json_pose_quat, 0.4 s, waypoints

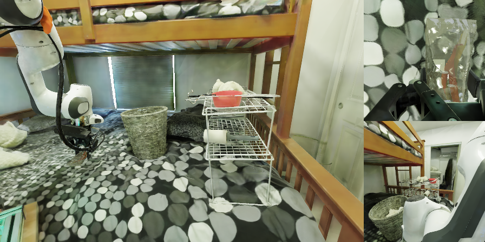R 302 427 97, -12 9 -99, -74 66 15, 55. Camera 226 -487 511, 57 77 -30, 80 -60 -1
{"arm": {"position": [0.302, 0.427, 0.097], "rotation": [0.034, 0.406, -0.911, -0.066], "gripper": 0.055}}

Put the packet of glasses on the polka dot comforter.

{"arm": {"position": [0.292, 0.427, 0.056], "rotation": [0.026, 0.407, -0.910, -0.067], "gripper": 0.015}}
